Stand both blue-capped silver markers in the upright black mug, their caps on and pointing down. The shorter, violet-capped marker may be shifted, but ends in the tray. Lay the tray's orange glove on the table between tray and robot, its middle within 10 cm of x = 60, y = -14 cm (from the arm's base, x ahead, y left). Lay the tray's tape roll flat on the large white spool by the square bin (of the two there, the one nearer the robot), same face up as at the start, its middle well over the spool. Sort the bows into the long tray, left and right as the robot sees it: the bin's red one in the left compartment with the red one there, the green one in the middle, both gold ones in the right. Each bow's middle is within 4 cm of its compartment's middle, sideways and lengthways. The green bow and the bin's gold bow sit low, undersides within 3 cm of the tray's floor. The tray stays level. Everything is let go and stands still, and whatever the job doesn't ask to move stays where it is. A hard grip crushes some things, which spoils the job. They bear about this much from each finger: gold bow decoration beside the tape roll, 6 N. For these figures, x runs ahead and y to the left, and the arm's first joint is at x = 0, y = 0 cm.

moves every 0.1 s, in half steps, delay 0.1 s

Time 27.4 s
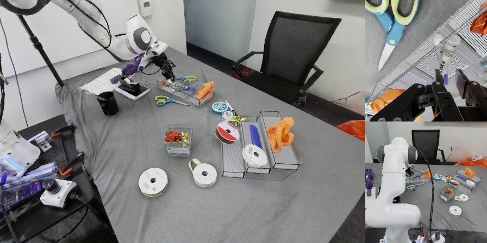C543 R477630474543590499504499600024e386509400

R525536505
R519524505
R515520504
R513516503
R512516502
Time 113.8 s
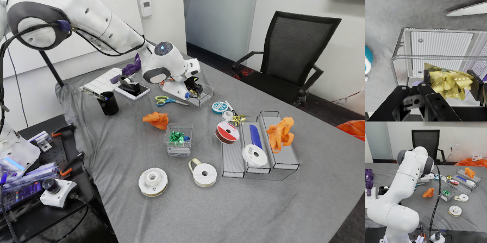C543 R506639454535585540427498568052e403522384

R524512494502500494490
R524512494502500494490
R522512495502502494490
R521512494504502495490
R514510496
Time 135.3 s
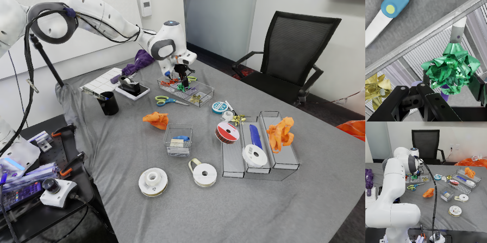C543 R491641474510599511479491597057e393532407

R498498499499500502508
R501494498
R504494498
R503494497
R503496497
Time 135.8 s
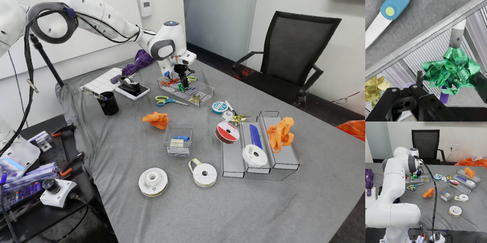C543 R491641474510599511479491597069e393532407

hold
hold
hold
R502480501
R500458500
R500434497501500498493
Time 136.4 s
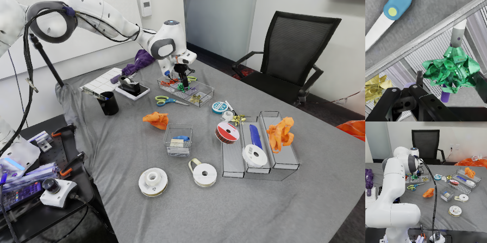C543 R491640474510599511479492597069e393531406

R497418495498500499493
R513432469498502496495
R527454445498504493500
R527480442498504493500
R536498434497506485500
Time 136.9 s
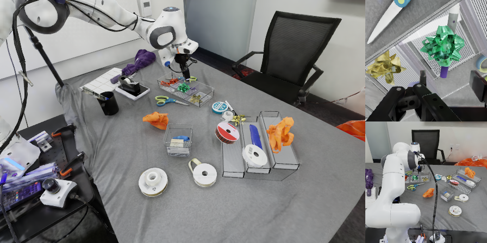C543 R494627471512599511481492598061e392524405

R546506432498508477500
R549506431498508475500
R551504428498508475500
R553500427498508475500
R554498425498508475500
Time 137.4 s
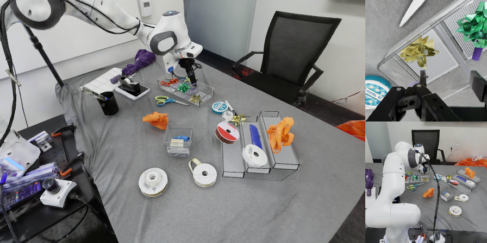C543 R504628458524597509486494599061e392522403

R536498447498504480500
R539500447500504482500
R544498443498506480500
R555498434498506477500
R542500449498504483500
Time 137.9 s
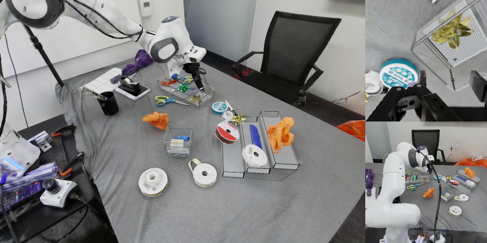C543 R514627447535593507490497599061e393521401

R543504448498506480500
R549506447499506476500
R558508439499508473500
R544512456499506479500
R550514453498506480500
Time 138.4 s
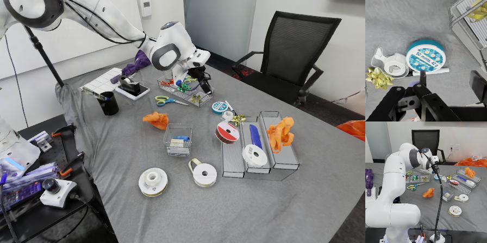C543 R522626435546589504494499600061e394521399

R554514451499506479500
R564514441501508477500
R550516458500506482500
R556518458500506482500
R563516459501506477500
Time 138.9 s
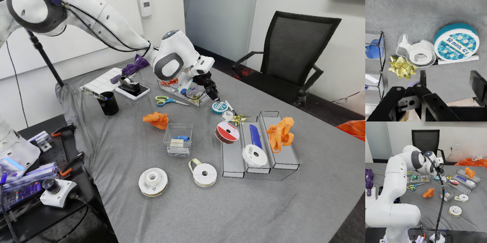C543 R530627423554584501499500600061e397525397

R571516452500506474500
R561516464499504479500
R557518469501504480500
R553516477502502481500
R549514481502502481500
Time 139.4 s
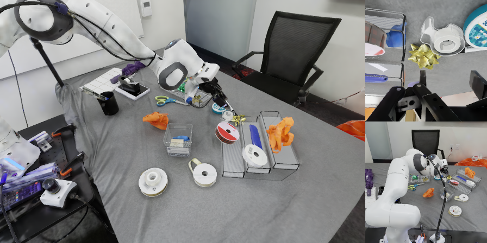C543 R539628413562578497503501600061e400530395

R545514483501502483500
R540512486501502486500
R536512494501500486500
R533512498503500487500
R530512499502500488500
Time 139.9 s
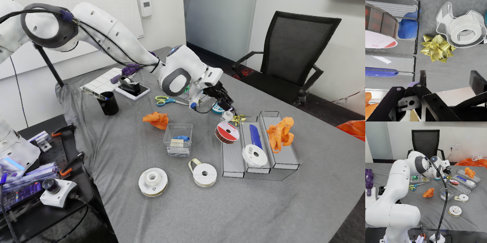C543 R544629407566575495506501600061e402535394

R527512499502500488500
R527512499502500488500
R526512500503500490500
R522512505503498490500
R518512507502498491500
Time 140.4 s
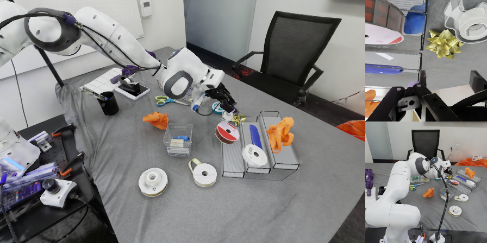C543 R547629405568573494507501600061e403537393

R514510511504498493500
R513510513504498493500
R513510513504498493500
R511510512502498494500
R510512510
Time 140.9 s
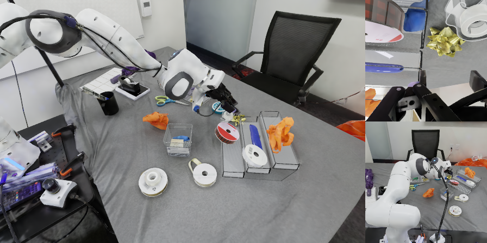C543 R548629405570571494507501600061e404539393

R506510508
R505504504
hold
hold
R499496502
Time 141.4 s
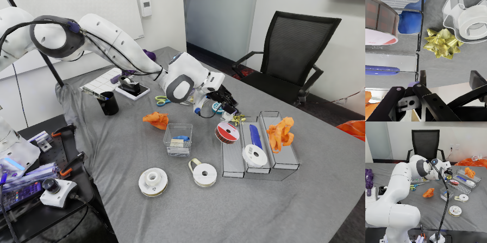C543 R549631406571570495507500600061e404542392

hold
R496500502
R496500499
hold
hold
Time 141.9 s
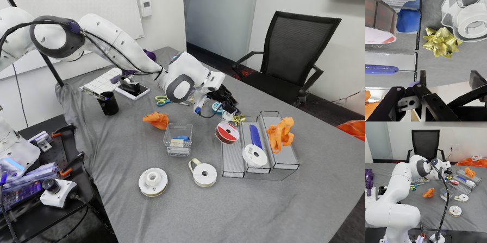C543 R549631406571570496506500600061e404542392

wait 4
R497502500
R497506500500502500500
R497514500499506502500
R499520502499510502500
R499528504499514502500
R504532508498516499500
R507534511497516497500
R510536513498516496500
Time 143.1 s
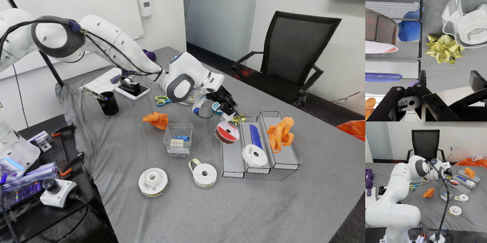C543 R548634405569572491513500599061e404543394

R511532515498514496500
R513526516498512496500
R513520516498508496500
R514516514499506494500
R514514511
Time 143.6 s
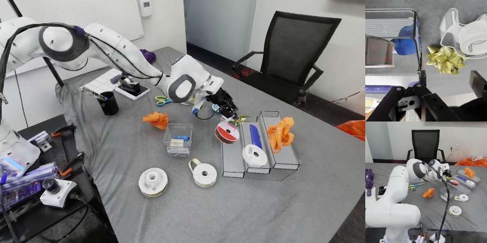C543 R549638405568572486520500598061e403550396

R514516509
R514516509
R515518507
R517518504
R517522501
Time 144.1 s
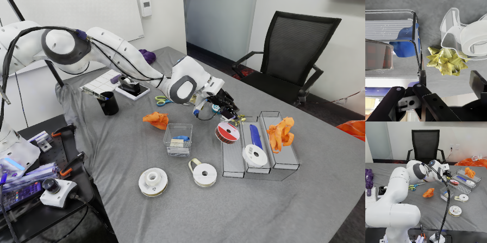C543 R550639405569571485521500598061e403552395

R517526501
R517528501
R516532503
R515534504
R513538506
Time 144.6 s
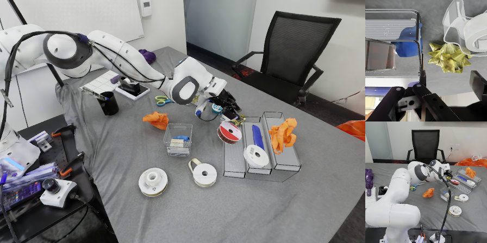C543 R552639404569570485522500598061e404555393

R511540506
R508542506
R504542508
R498542509
R495542509
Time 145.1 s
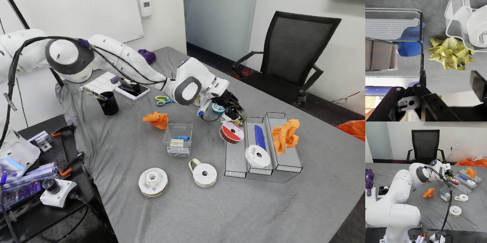C543 R555639403570570485522500598062e405558391

R494542511
R492542509
R492542509
R492542509
R492528506
R493516505
R492504504
R492492501
R489476501
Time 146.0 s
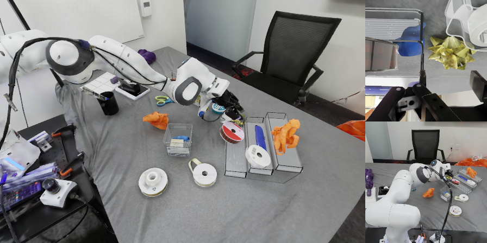C543 R555639403570570484522500598061e405558390

R485462506
R484454510499496502500
R482454516499494502500
R482462516499488502500
R483468514499482502500
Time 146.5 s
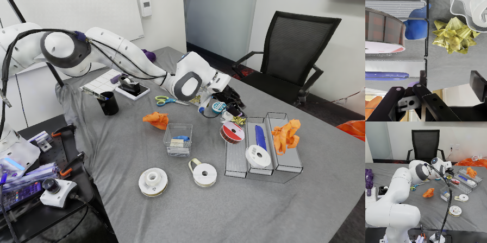C543 R555632402570570485522500598061e405552391

R487474510499478502500
R493476505499474502500
R503482497499474502500
R510488490500472500500
R516496484500474500500
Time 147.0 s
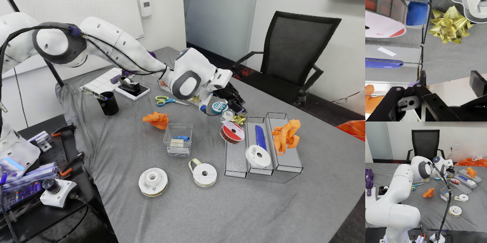C543 R555627403571570494509499600061e406545389

R518502484498478499500
R520504488498482499500
R515506497498486499500
R513508503500488497500
R513510503500488497500
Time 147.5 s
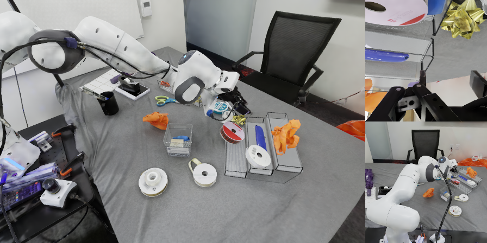C543 R558627399570571502498498600061e410544380

R514514501497490497500
R518518497497494497500
R519522495
R517526498
R512526502
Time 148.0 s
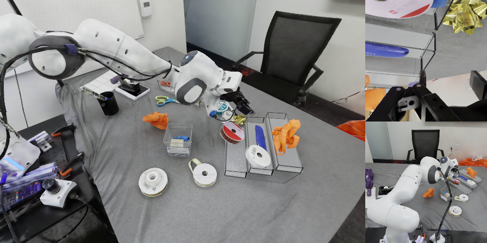C543 R560626399571571505495498600061e410546378

R509524502
R506520502
R506520502
R504518501
R504516501
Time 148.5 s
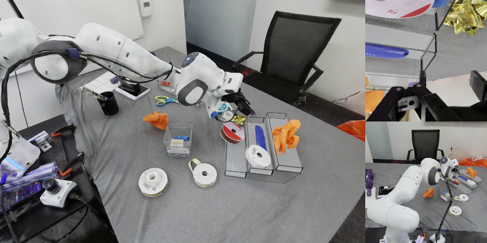C543 R561627399571571505495498600061e411549377

R503512500
R503506500
hold
R500496500
R498496499
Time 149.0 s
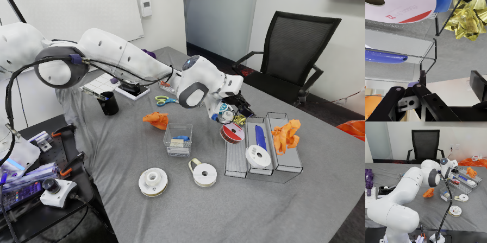C543 R561629399571570505493499600061e411552377

hold
hold
hold
hold
hold
R496510502
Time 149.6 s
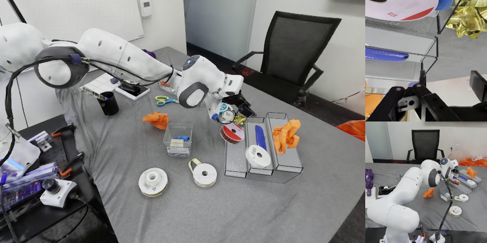C543 R561629399571570505494499600061e411552377

R497520503
R496528502
R497534500
R494526501
R490516502
